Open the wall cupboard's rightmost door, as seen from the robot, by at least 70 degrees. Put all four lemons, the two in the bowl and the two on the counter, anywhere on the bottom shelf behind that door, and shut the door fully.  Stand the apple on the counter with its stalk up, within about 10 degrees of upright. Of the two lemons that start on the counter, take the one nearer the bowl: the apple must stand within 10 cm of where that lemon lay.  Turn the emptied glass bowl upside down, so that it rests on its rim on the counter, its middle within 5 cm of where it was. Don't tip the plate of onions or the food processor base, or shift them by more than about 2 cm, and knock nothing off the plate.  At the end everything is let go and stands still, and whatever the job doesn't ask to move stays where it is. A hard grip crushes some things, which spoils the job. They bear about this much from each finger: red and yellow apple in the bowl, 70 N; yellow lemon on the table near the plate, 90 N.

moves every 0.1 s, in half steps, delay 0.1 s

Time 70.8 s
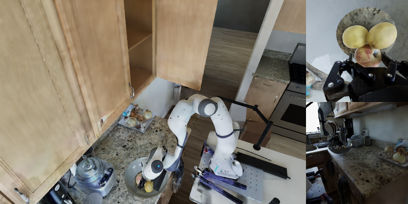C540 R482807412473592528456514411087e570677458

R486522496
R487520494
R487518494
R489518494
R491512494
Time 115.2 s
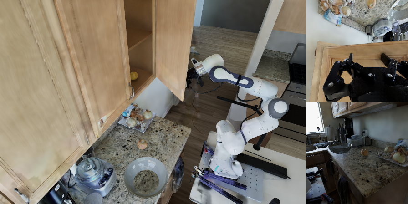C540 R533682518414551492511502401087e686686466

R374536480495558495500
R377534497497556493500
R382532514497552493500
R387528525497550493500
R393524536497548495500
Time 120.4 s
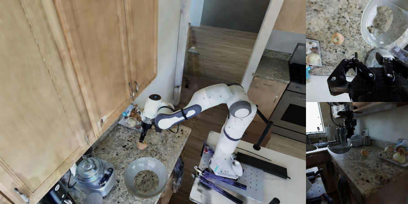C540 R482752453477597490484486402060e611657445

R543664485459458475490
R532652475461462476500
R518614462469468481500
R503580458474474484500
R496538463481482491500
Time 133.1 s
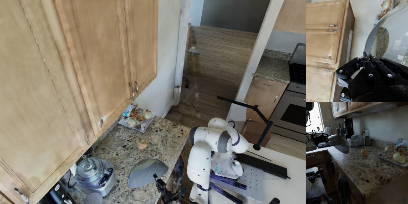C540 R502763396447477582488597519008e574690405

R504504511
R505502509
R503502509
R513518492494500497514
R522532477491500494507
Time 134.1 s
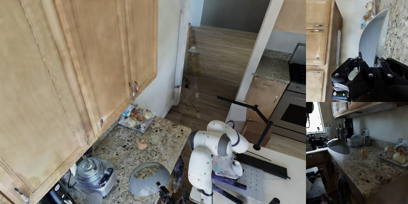C540 R507781389445495583497600503042e573695401

R524550463493502493531
R516544474497502495529
R511538481498502498519
R508528487502502498512
R506520491504500499500
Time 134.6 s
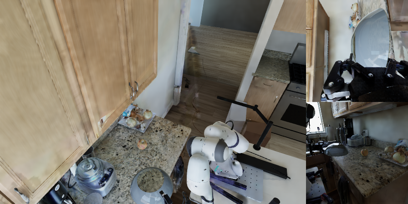C540 R511800383445510583504600491085e570702398

R503508494508500501500
R501500496510500504500
R499492494510500504500
R499492492512500504500
R504494485512498504500
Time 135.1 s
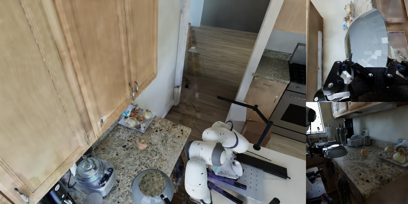C540 R512810382447514583506599487088e569708396

R511500481514498504500
R510494485514498502500
R507488491514498502500
R504482499514498502500
R501476504514500502500
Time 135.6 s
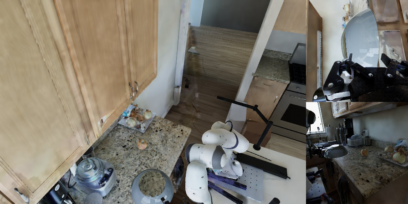C540 R513813379446514583506599487088e569712394

R499474506514500502500
R499474506514500502500
R499476504514498502500
R500478502510498502500
R498482498508498501500
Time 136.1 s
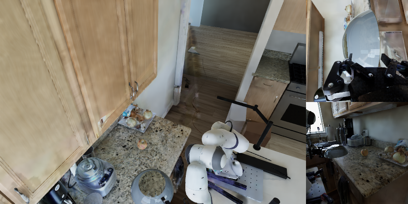C540 R513812380447511584505599490088e569712394

R497486495
R495492495
R494496497
R494498499
R496500499
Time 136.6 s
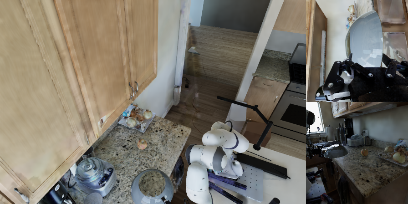C540 R514810380446509584505600493088e570712393

hold
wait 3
R511502483
R524502465
R538496451495494495500
R551492445491492493500
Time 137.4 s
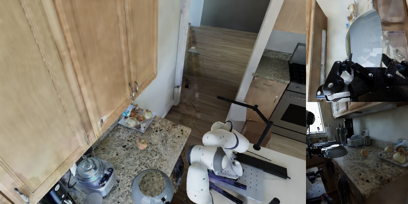C540 R514810377445509583504600493088e570712393

R558478479479480480500
R556462515466470470500
R541452551463466466500
R524440579462466470500
R502446587475476480500
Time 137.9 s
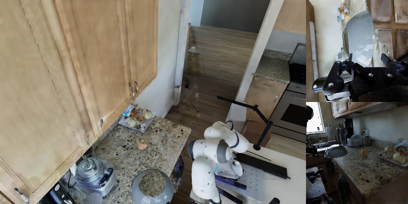C540 R522808371436527572519596480088e573701397

R491462582486482488500
R483480570493488495500
R479494557494492497500
R469500556496496497500
R460500561
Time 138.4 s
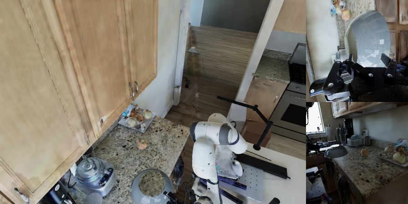C540 R518803382433536565526593475088e575684411

R456500564
R456500564
R472500548
R489500533
R501498520496498497500
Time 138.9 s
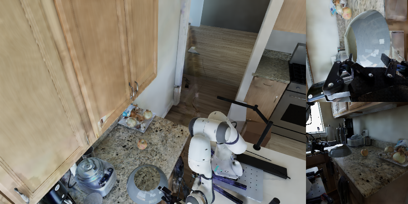C540 R509803390433536565526593476088e573683415

R506498513496496497500
R506498511494496497500
R506496511494496497500
R504494511
R503494509
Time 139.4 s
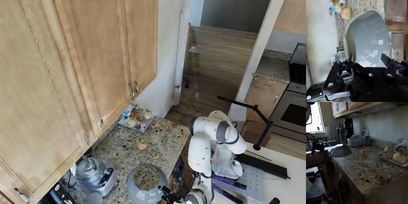C540 R510803391433537564527593475088e574682416

R501496504
hold
hold
R500504498
R500504498
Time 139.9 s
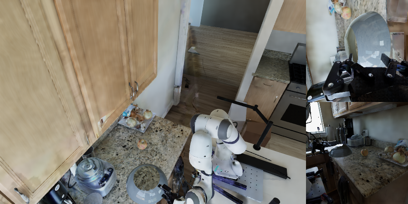C540 R510802392432538563528593474088e576679417

R500504498
R500504498
R500504498
R500504498
R500504498
R500504498
R500504498
R500504498
R500504498
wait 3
R496498497
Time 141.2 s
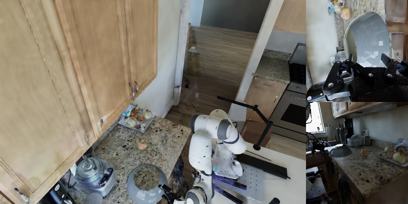C540 R510803392432538563528592474088e575680417

R496498497
R508492489
R522486479
R540472466
R554460456
R557438458
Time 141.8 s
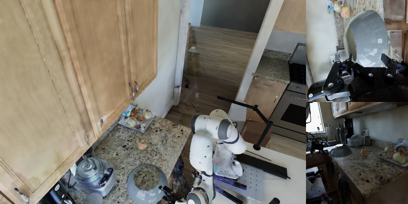C540 R512802388431539562528592473088e576679417

R552420466504504501500
R540418478504504501500
R530422491506504499500
R520442501507502497500
R515462508507502497500
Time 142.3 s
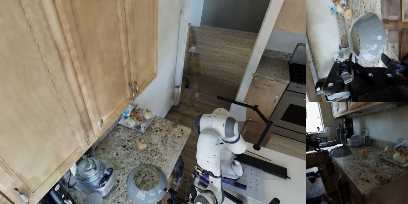C540 R518792381431538562526592472088e581676416

R515476510507502497500
R516484513507502497500
R516486513507502495500
R516486513507502495500
R515486510
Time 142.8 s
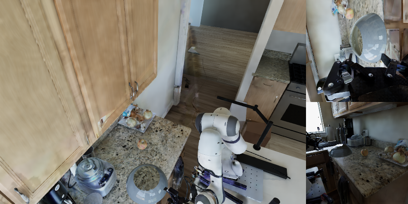C540 R519790381432538563527592472088e583674417

R509486507
R505490505
R501496504
hold
R498504502
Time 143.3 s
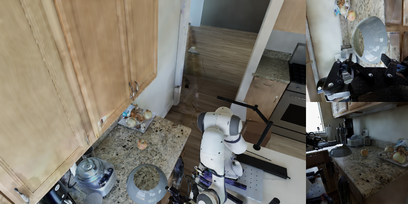C540 R521788382432537564528593475088e585673417

R498506500
R498504498
R499504496
R499504496
R499504496
R499504496
R499504496
R499504496
R498504498
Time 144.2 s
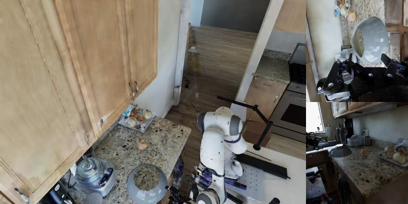C540 R520788383433537564528593475088e585673417

hold
hold
hold
hold
hold
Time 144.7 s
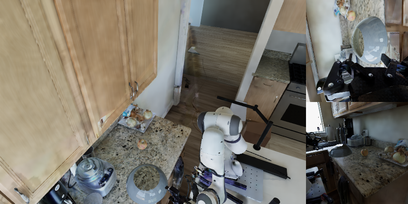C540 R520788382433538563528593475088e585673417

hold
hold
hold
hold
hold
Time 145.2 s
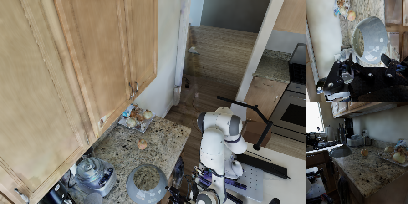C540 R521788382433538563528593475088e585673417

hold
hold
hold
hold
hold
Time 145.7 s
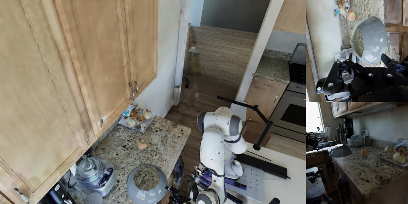C540 R521788382433538564528593475088e585673417

done
